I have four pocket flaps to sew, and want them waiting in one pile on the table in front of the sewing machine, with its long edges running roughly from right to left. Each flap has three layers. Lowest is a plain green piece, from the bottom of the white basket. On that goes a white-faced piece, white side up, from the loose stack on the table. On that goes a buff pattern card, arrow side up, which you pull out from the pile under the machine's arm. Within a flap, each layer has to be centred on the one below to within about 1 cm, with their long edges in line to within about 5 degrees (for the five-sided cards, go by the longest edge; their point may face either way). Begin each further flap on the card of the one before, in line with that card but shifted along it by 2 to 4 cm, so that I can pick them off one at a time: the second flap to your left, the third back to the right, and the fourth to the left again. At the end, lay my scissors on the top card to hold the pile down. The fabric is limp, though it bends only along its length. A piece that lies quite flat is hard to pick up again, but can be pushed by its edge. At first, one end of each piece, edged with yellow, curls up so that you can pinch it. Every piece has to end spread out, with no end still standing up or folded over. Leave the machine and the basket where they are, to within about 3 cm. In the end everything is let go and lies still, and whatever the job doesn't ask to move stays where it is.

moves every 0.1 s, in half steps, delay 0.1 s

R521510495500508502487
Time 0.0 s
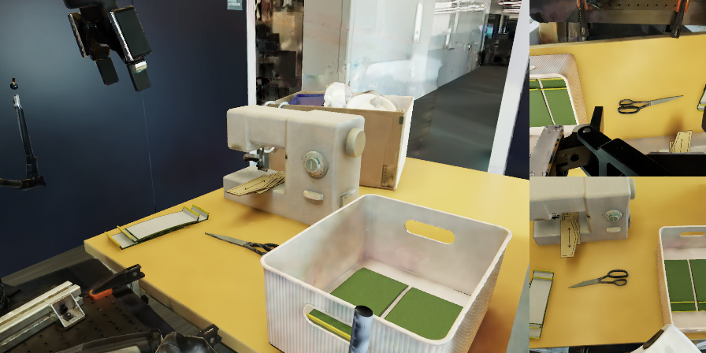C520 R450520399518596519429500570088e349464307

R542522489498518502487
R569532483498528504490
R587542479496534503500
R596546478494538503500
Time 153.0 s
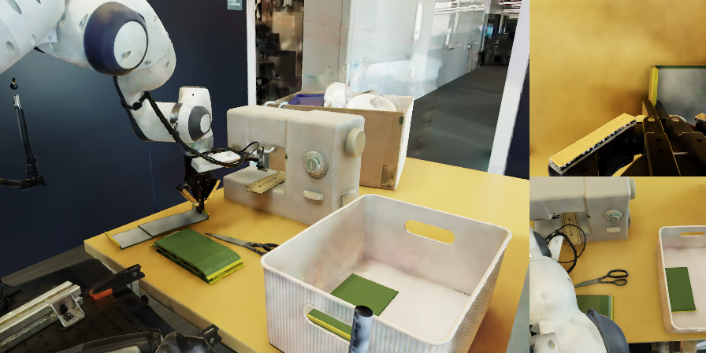C520 R453620515499600500426499433003e429497414

hold
hold
hold
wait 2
R495478495
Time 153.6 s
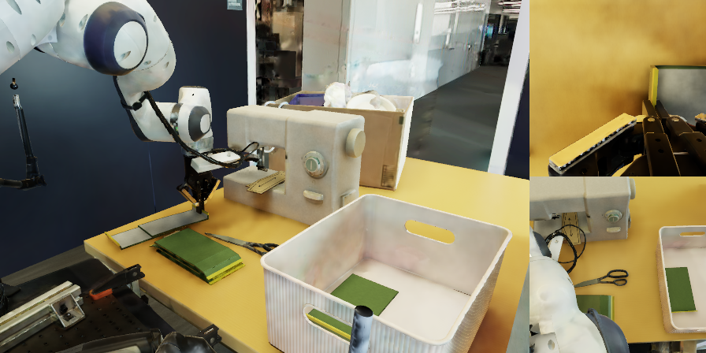C520 R453620515499600500425499434003e429496414

R489456491
R480420481
R475392473
R473372462
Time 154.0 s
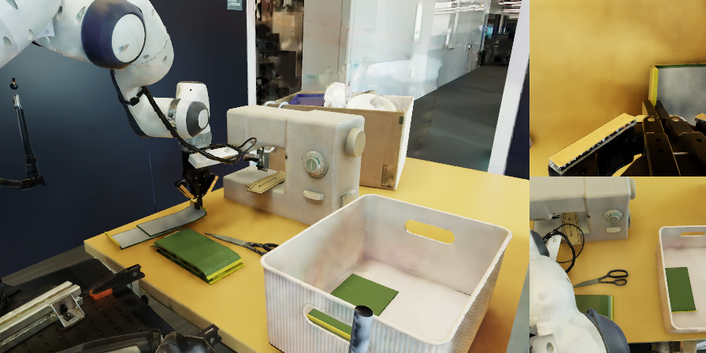C520 R451614515500600501425501434003e428491412

R470364454
R465358445
R461354441494500501496
R457348438494500501496
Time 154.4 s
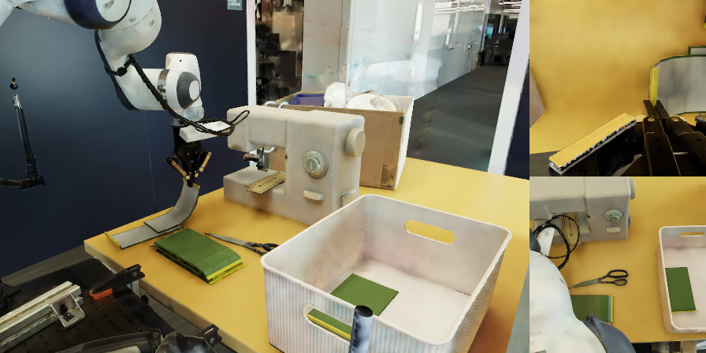C520 R447594512501600502426502433003e425477405

R455346438
R458350436496504503496
R460354436496508503496
R472384434496524503496
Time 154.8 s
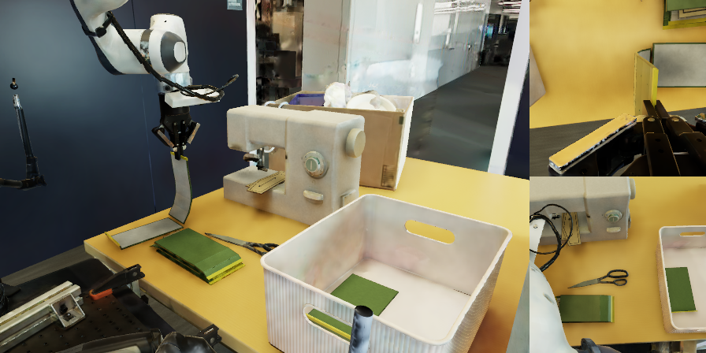C520 R441573506501600501425501434003e419464396

R480412433498538502496
R490450438498546504496
R495474441498552504496
R501486446498554504496
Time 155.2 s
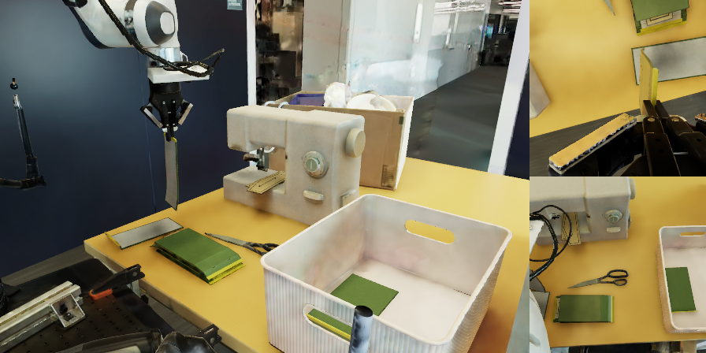C520 R439563498501600500413501451003e415456388

R504488452499554504496
R503486458502554502496
R503484462504554502496
R503482462504554502496
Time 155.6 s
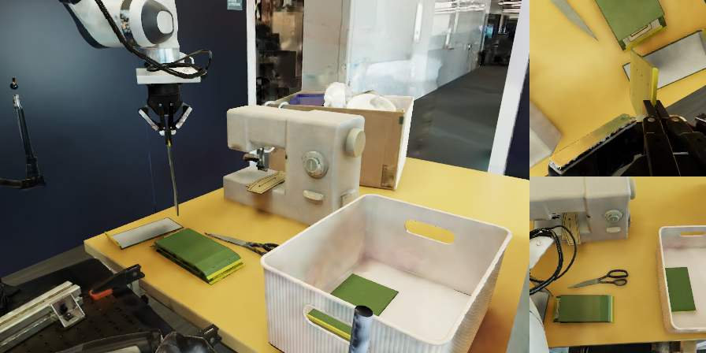C520 R440564491501600498403500477003e413453384

R503482464504554502496
R503480464504554501496
R502480466504556501496
R500482466504556501496
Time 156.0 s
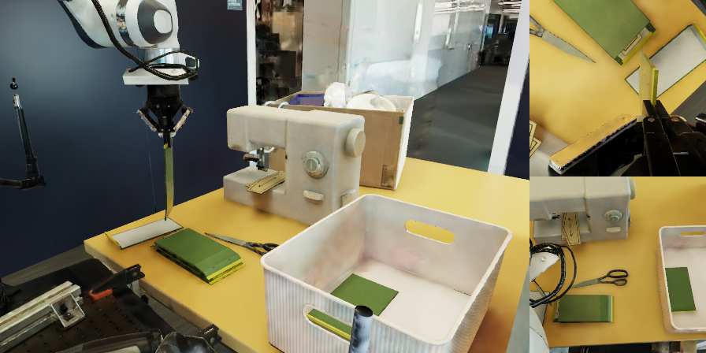C520 R441563485501600498400501505003e410450380

R500482466504554502496
R498482467504554502496
R498480467504554501496
R498480469504554501496
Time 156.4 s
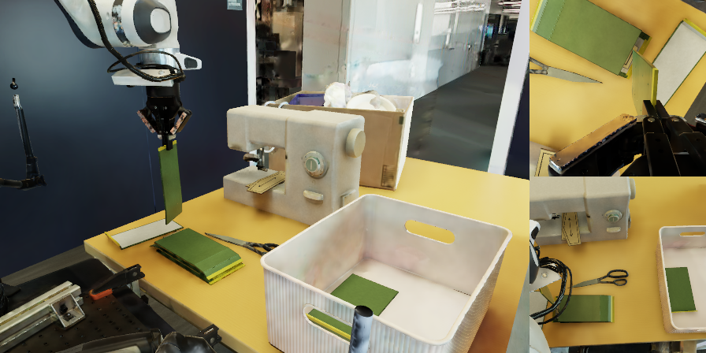C520 R442563479501600498406501533003e408448377

R498480469504554501496
R498488469504554502496
R498496471504552502496
R496496481506538503496
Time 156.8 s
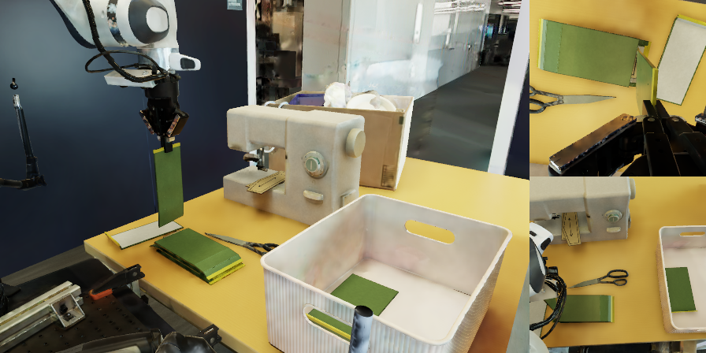C520 R443564474501600498418502558003e406446373

R495502493506524503496
R494504501504514502496
R493504505504508502496
R495506509504506502496
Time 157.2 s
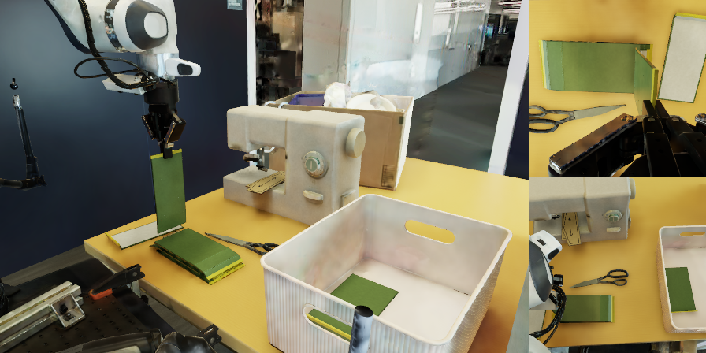C520 R443566471501600498425502566003e406446372

R495506511
R496508514
R496510514504502502496
R498506516
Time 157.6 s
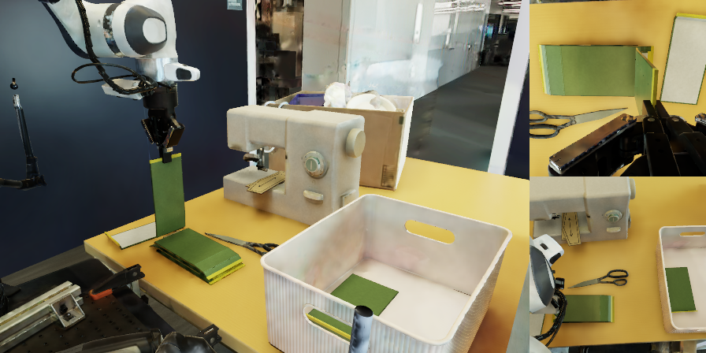C520 R443568470501600499426501567003e406446372

R498502518
R497498520
R497496522
R497496520
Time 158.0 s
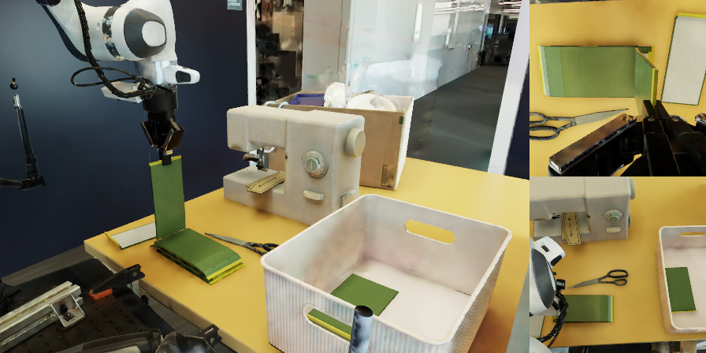C520 R443569470501600499426501567003e406446372

R500496518
R502498512
R503498508
hold
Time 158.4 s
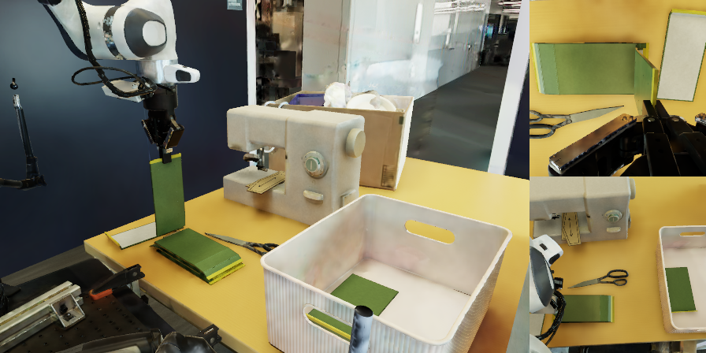C520 R443569472500600501427500568003e406446373

hold
R499500496
R499498494
R499498494
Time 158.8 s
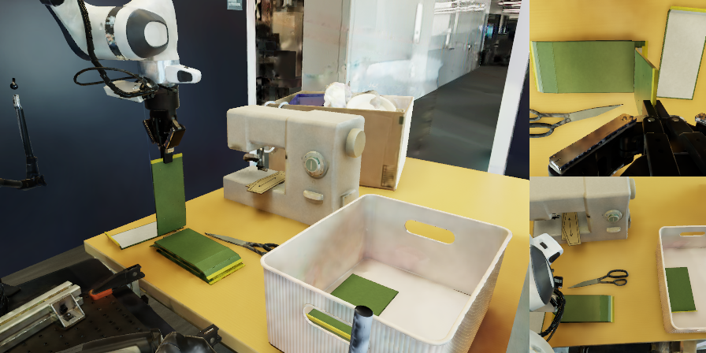C520 R443569473500600500427499568003e407447374

R499498494
R499498496
R499498496
R498498498
R500496498
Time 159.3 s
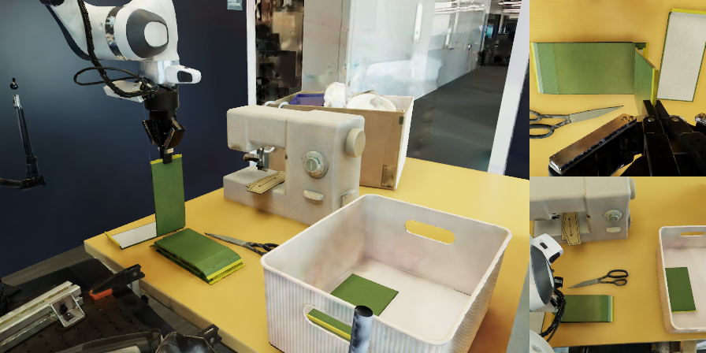C520 R443569472499600500426500568003e407447374

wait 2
R501506496
R503516494
R505522495
R505526493
R511530489
R516530486
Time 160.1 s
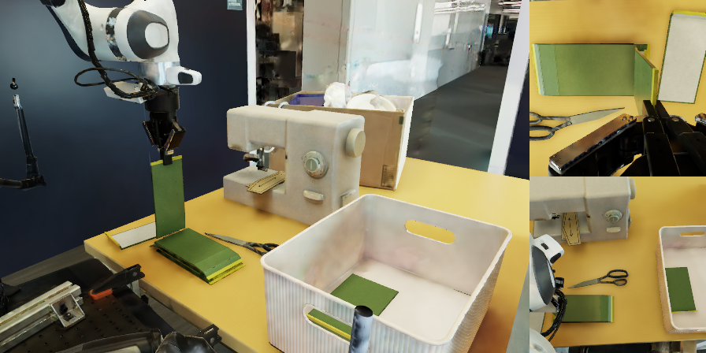C520 R443570471499600499426500568003e407447374

R525530481
R533530476
R542538467
R552546458
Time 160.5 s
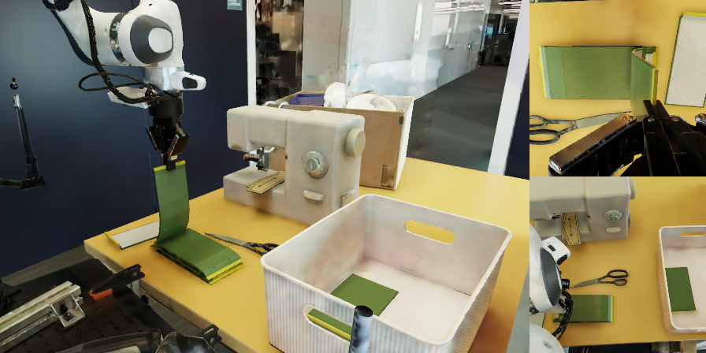C520 R447573468499600498426500567003e408447374

R556560453
R557570451
R552572454
R550576458
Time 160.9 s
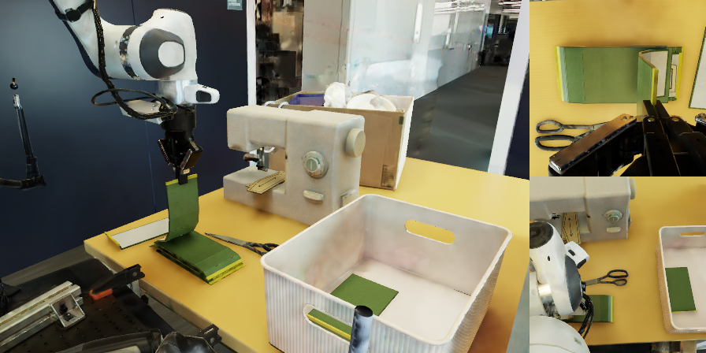C520 R455580460498600498426500568003e411448374

R547580460
R545578461
R543576465
R538568471
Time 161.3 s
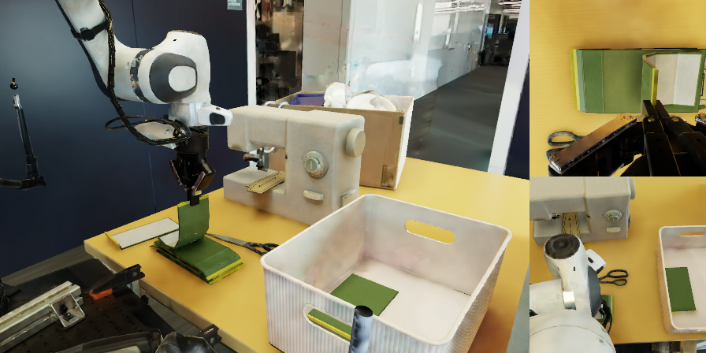C520 R461590454498600499427499568003e416450377

R531558478
R522544485503498494496
R520538488503498494496
R518532488503498494496
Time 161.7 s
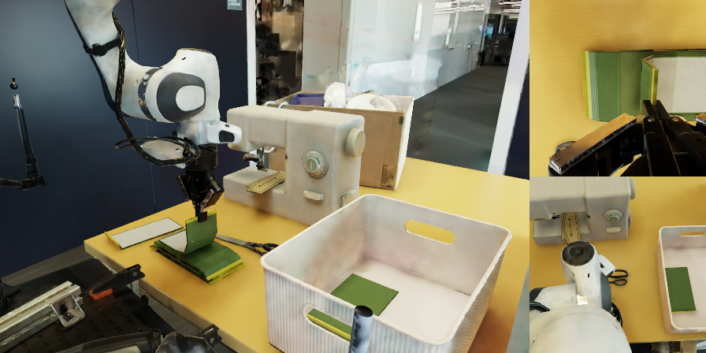C520 R465597451498600499427499569003e419452379

R518530488503498494496
R516528488503498494496
R516528488503498494496
R514528488503496494496
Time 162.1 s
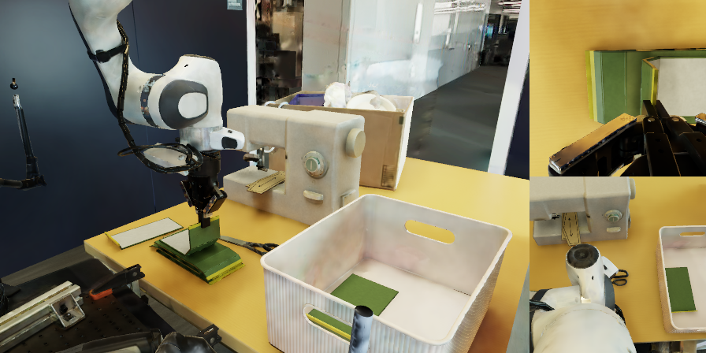C520 R467599450498600499428499569003e421453380

R514528488501496496496
R511524489
R511520493
R508516497503496494496
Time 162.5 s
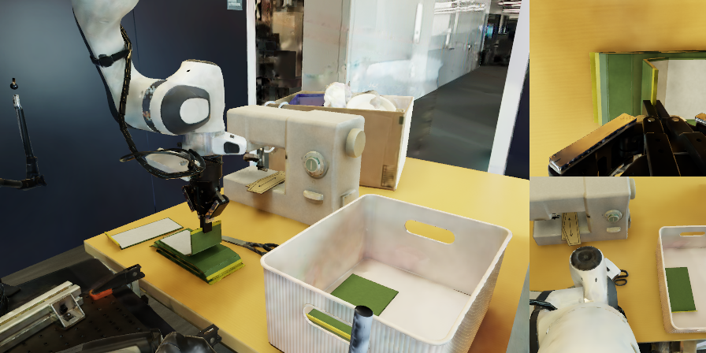C520 R467601448498600499427499569003e422454380

R508514499503496494496
R508512499503498494496
R506512499
R504510497
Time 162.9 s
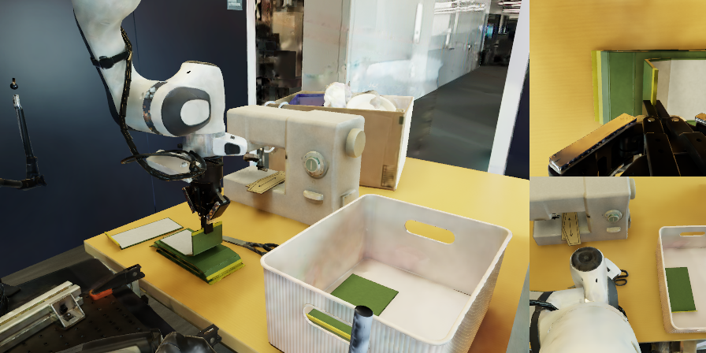C520 R468602448499600499426500568003e422454380

R500508498
R498504498
hold
hold
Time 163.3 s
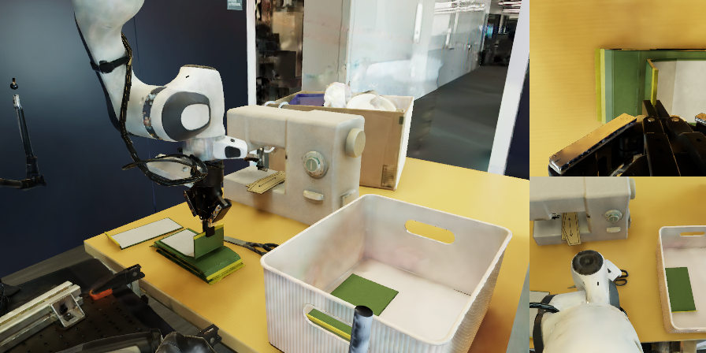C520 R469603448500600500426500567003e423455381

R498498502
R498496502
R498496502
hold
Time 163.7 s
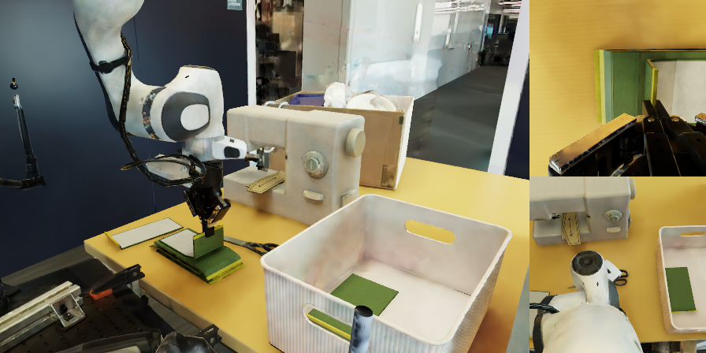C520 R469603448500600500427500568003e423455381

hold
hold
hold
R502494498500500500540
R504492497500498500540
